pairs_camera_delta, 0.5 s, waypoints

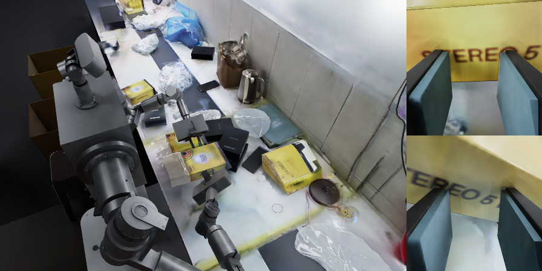R 36 170 1120, 2 -25 97, 80 -58 -17, 25. L -25 61 1230, 35 92 -19, -93 32 -19, 26. Camera 1106, -1 -68 -74

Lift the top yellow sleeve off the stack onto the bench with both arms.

R: position x=+31 y=+103 z=-72 rotation rx=-0.1 ry=+1.1 rz=+1.0 grip=+1 | L: position x=+27 y=+101 z=-76 rotation rx=-0.8 ry=+0.7 rz=+0.7 grip=-1
